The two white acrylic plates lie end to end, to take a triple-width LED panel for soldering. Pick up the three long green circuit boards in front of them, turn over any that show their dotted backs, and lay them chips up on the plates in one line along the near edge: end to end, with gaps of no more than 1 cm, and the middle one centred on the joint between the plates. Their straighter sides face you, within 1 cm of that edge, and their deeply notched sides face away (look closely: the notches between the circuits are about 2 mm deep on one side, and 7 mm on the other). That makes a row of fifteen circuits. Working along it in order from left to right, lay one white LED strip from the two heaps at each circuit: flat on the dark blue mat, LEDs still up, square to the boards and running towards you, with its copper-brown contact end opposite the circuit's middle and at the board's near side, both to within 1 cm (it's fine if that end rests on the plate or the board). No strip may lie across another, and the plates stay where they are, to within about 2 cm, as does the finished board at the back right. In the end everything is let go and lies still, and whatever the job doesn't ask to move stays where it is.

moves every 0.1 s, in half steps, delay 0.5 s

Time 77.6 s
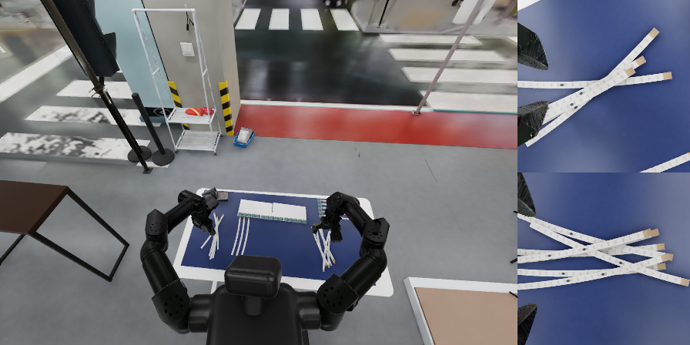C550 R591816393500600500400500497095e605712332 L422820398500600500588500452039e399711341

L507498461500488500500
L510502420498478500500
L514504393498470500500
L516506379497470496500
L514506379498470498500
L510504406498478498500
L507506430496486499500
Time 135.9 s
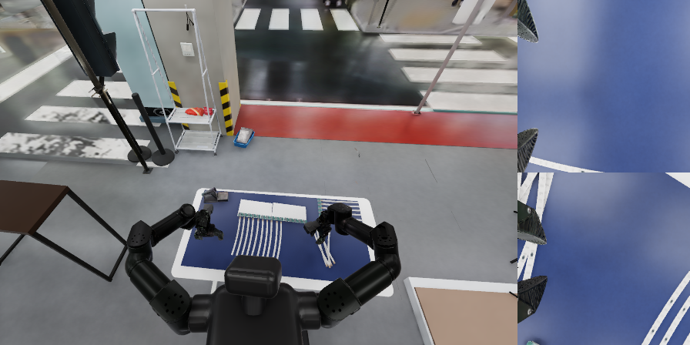C550 R577818386485599494460499592039e614707323 L428816384500600501600500497095e386713330

R565508491498426500500
R562508494499440496500
R540504499499462496500
R516502500500480500500
R504500503
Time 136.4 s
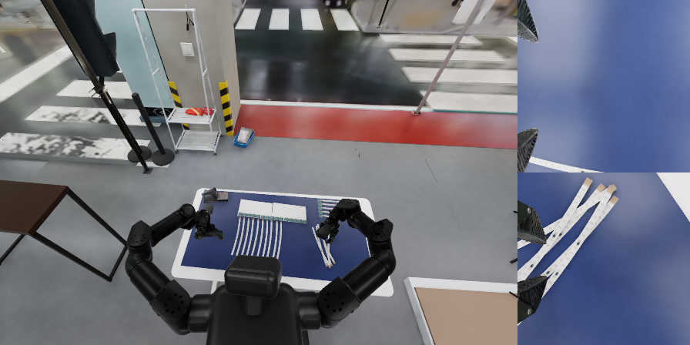C550 R590819385490599489421499561039e610708328 L428816384500600501600500497095e386713330

hold
hold
hold
hold
R494500489500484500500
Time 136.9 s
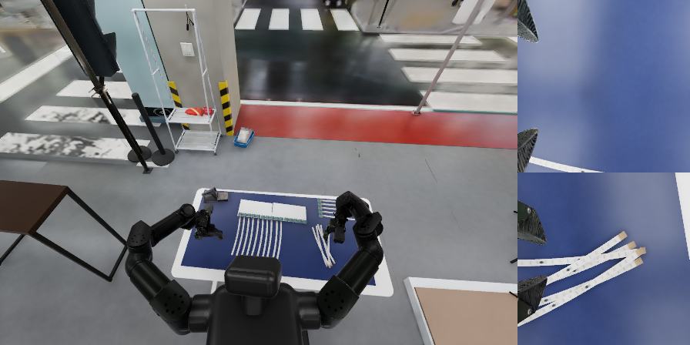C550 R601820384496599486404500527039e602710336 L428816384500600501600500497095e386713330

R489498481500466500500
R480494468500442500500
R477492461500424500500
R475492467500436502500
R481492478500454502500
R492496489500478500500
R497498494500494500500
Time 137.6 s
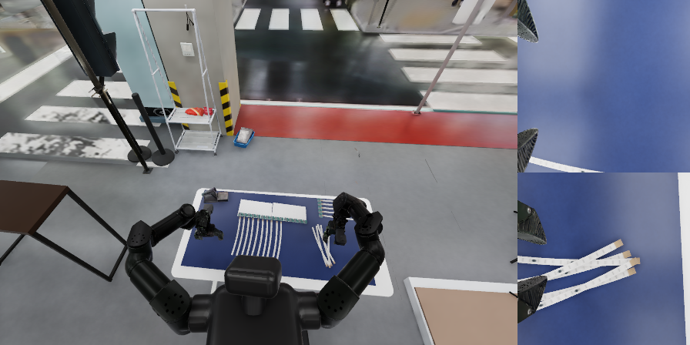C550 R600820381499599485400500510039e603708335 L428816384500600501600500497095e386713330

hold
hold
hold
hold
R507504479500500500479
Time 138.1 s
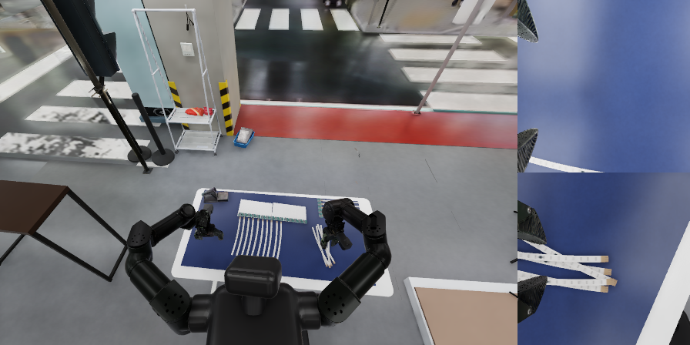C550 R596819375505599486405500469039e606704332 L428816384500600501600500497095e386713330

R515510458500500500479
R522516439500502500483
R523518432500502500492
R522518435
R513526462
R504532485
